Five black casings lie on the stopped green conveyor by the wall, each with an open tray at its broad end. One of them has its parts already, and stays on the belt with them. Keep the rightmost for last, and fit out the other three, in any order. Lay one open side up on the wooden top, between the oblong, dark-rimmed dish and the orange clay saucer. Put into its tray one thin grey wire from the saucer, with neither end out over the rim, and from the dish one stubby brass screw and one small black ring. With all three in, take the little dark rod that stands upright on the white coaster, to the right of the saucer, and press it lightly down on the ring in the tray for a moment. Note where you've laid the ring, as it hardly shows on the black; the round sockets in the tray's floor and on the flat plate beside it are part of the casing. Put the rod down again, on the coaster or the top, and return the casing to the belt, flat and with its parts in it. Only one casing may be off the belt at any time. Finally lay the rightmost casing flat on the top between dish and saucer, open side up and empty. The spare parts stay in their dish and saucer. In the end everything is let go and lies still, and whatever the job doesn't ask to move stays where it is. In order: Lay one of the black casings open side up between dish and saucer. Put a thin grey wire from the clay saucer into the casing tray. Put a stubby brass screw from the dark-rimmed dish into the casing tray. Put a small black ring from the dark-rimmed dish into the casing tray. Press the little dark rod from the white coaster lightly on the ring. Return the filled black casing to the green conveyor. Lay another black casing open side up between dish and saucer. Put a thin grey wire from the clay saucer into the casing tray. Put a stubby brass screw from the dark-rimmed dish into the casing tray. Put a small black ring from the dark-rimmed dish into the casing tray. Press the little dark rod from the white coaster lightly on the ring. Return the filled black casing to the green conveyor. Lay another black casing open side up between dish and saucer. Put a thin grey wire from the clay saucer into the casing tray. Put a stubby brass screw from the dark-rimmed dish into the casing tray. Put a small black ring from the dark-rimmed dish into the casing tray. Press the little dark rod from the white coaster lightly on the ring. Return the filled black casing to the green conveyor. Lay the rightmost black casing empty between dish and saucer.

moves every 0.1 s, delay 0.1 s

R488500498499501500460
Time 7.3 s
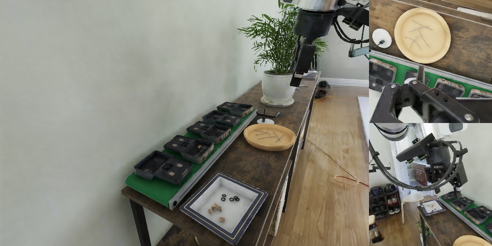C525 R571540386492598521462516409089e649429293

R475500497499501501460
R448500494498502502460
R424499493497503503460
R406501493496504503460
R397504494495505503462
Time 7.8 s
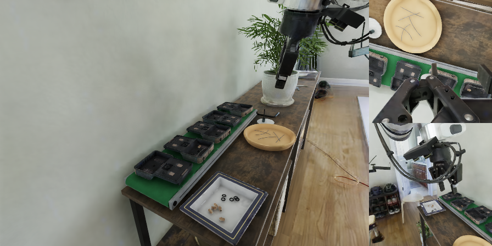C525 R558539383490598520460514409053e643429297

R395519495494506502472
R395534496494506501482
R395551497494506501491
R393563497494506502500
R392570498495505503500
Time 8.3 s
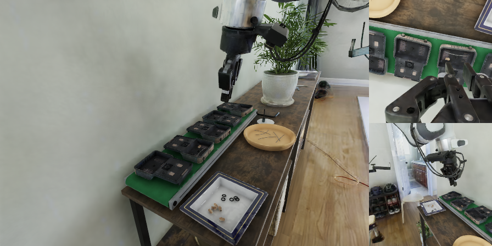C525 R521548378487598515455507411020e620435308

R391572499495505504500
R405565501496505504500
R418558503497505504500
R443544505498504503500
R463533506498503502500
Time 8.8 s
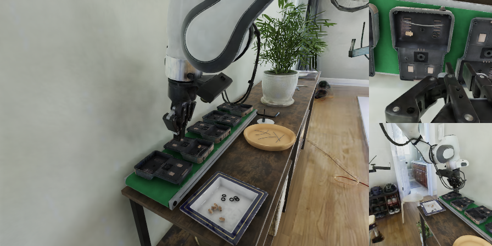C525 R489572375485598511451502413020e593454319

R478517506499502502500
R486506506
R490499504
R492497503
R493498502
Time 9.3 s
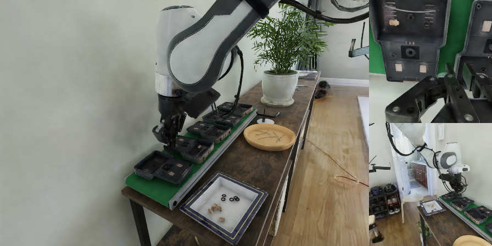C525 R483579376484598510451501413020e587461321

R495499502
R496501501
R497501501
R498502501
R499501500
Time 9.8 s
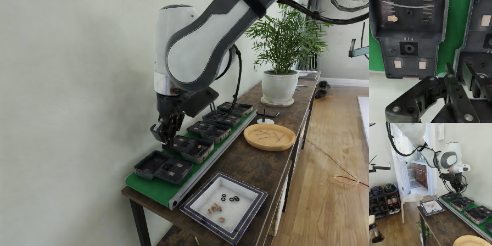C525 R482579376483598510450500414020e587462321

hold
hold
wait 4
R498501500500501500500
R494503499500502500500
R494510499
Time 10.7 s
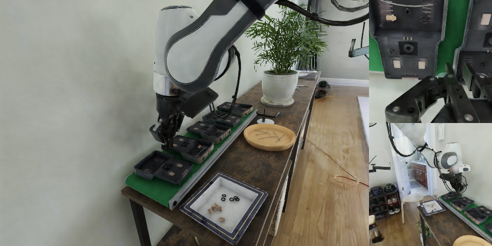C525 R482579376483598510449500414020e586462322

R496516499
R497519500
R497519501
R497515501
R497511501
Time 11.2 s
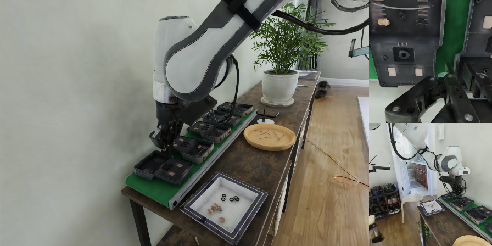C525 R481584376483598509448499415020e585465322

R497506501
R497502501
R497501501
R497500501
R498501501
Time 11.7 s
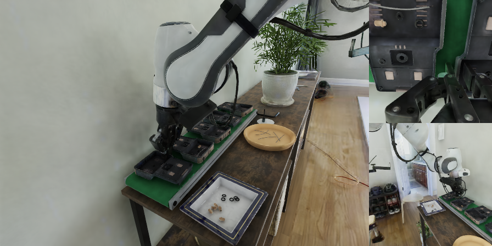C525 R481586376483598509448499415020e584466323

hold
hold
hold
hold
R501499502
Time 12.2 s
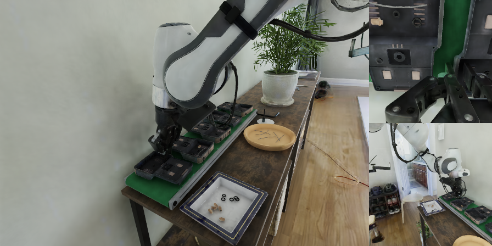C525 R480586376483598510448499415020e584467323

R501499502
hold
hold
hold
hold
R501500499500500500480
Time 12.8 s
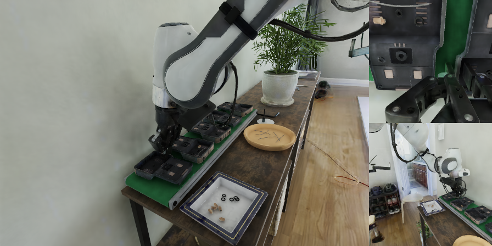C525 R480586376483598510448500415020e584467323

R501500499500500500480
R501500499500500500482
R501500500500500500493
R501488500
R501476500
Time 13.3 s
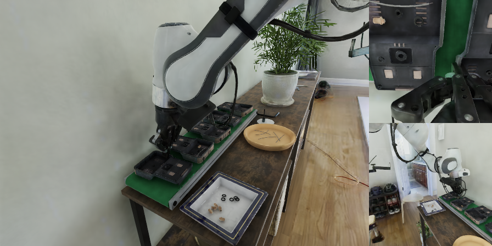C525 R480586376483598510448500415003e584466322

R501466499
R503460498
R515468499
R527479501
R552490505498501497497
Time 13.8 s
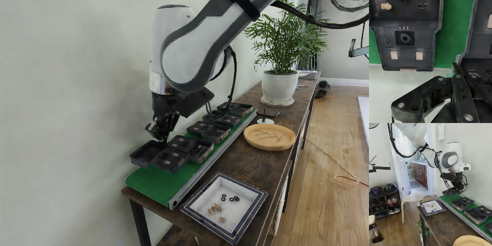C525 R479577378481597512448500415003e586462322

R574496509498501497497
R592495512498501498497
R601493513
R606491510499500500497
R607490507499500501497
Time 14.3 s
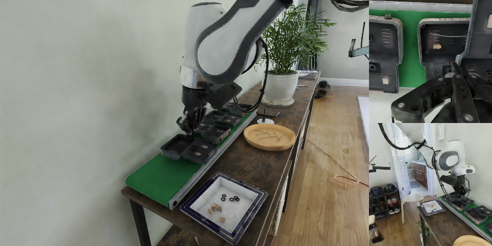C525 R502578386484598512444501417003e596453322

R604489504
R600489503499500501497
R583495500
R567501498
R542518494
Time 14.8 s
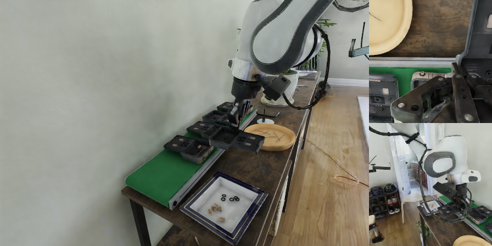C525 R537578393485598512442501419003e611443322

R524533492
R511537491
R503539492
R500532495
R499525497
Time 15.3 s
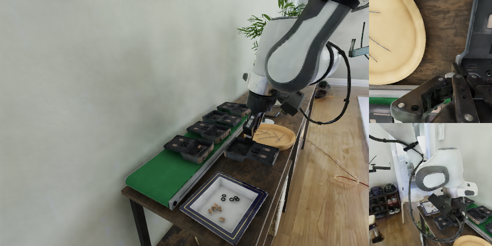C525 R545588392485598512442501419003e611444324

R499517499
R498511500
R497507501
R496505501
R496503501
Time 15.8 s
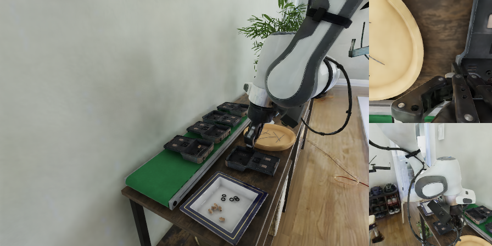C525 R546596391485598512442501419003e607448328

R496501500
R496500500
R496500500
R497500501
hold
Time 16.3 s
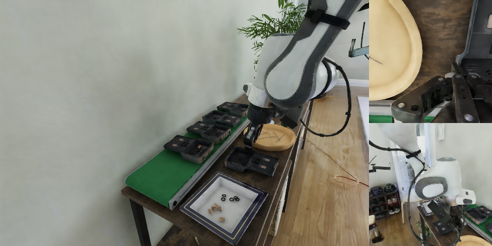C525 R546596391484598511443500418003e607448329

hold
hold
hold
hold
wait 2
R500500499500500500514
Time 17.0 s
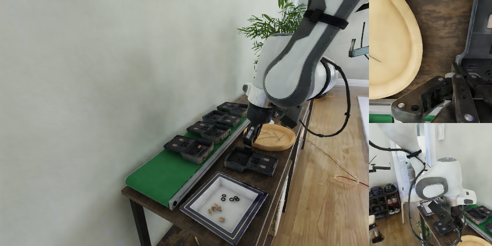C525 R545596391484598511444500417003e608449329

R500500499500500500511
R500500499500500500510
hold
R501489499
R501479499
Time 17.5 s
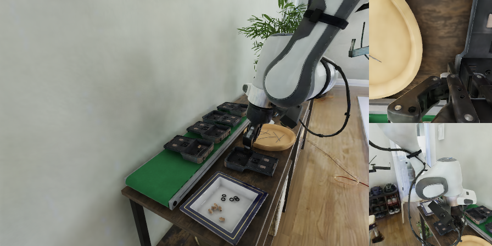C525 R545596391483598511444500417014e608448329

R501471500
R503466500
R514474509497501497500
R524482520496502494500
R538490541494503492500
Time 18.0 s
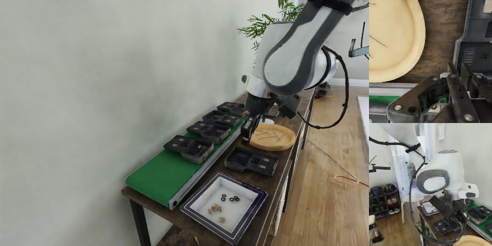C525 R544589393482598512443500418014e611446327

R546495558493504490500
R550497569492504489500
R549500574492504488500
R541504564493503489500
R533507554494502490500
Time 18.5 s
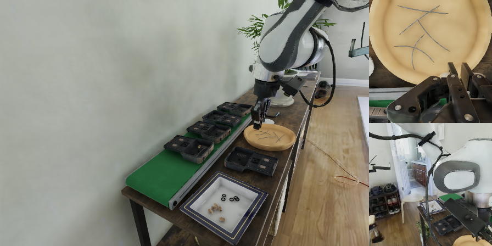C525 R559586412491599505438499421014e614447332

R520514535495501492500
R512519521496500494500
R506516510498499495500
R505510504498499495500
R505503502499499496500
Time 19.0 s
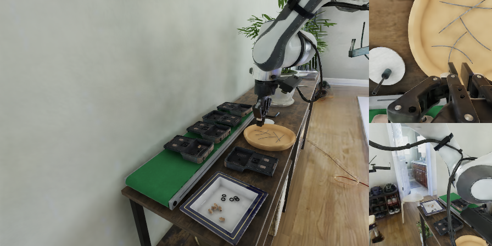C525 R567590426497600501436498423014e613454341

R505499502499499496500
R505497501499499496500
R506498500499499496500
R505499500499500497500
R504500500
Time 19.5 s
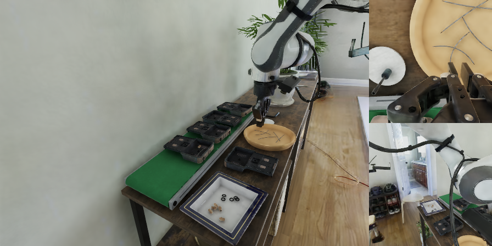C525 R567590426498600500437499422014e612455342

R503500500
hold
hold
hold
hold
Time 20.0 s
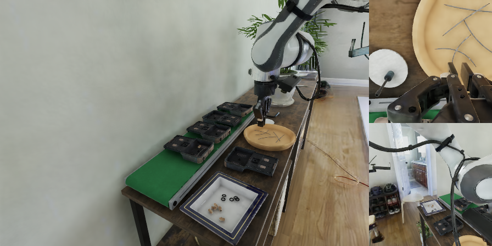C525 R568590426500600499437500422014e612455341

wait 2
R500505502
R500510503
R499512503
R499512503
R499509503
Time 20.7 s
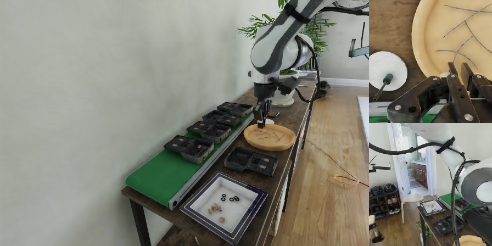C525 R568593426501600499437499423014e611456342

R498507503
R498504504
R498503504
R498502504
R498502503
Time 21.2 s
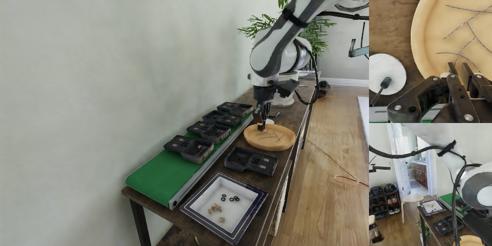C525 R568595426501600498437499423014e611458343

R498503503
R498503503
R498505503
R498506503
R498507503
R498507503
R498507503
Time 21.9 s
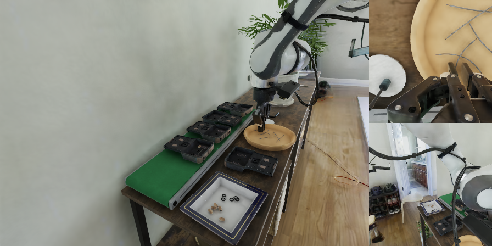C525 R569596426501600498437500423014e610459344

R498506503
R498504503
R498505502
R498505502
R498505502
R498505502
R498505502
R498505501
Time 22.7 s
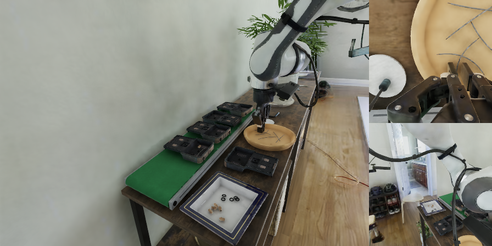C525 R568597427501600499437500423014e610459344

R499505500
R499505499
R499505499
R500505499
R500504498
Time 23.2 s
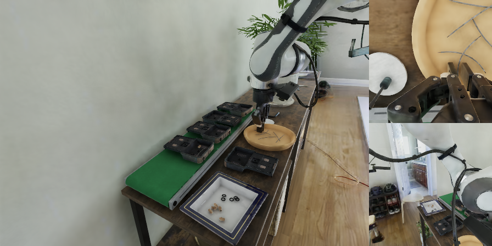C525 R568597427501600500437500423014e610459344

R500504498
R500504498
R500504497
R500504497500500500486
R500504497500500500486
R500504497499500500488
R500504495
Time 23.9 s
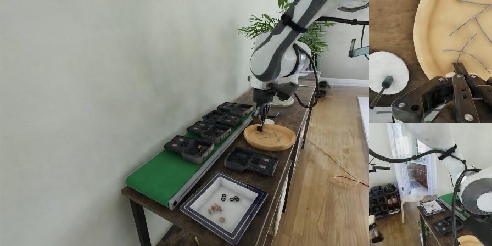C525 R568597428500600501436501423002e610459344

R500492495
R500480495
R499468495
R499457494
R493458485499509500499
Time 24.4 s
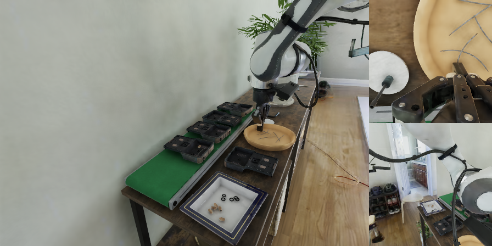C525 R568596428500600501436501423001e610459344

R487463475499517500499
R475471455498533500499
R466478439498545499499
R460480430498554499499
R457479426499559499499
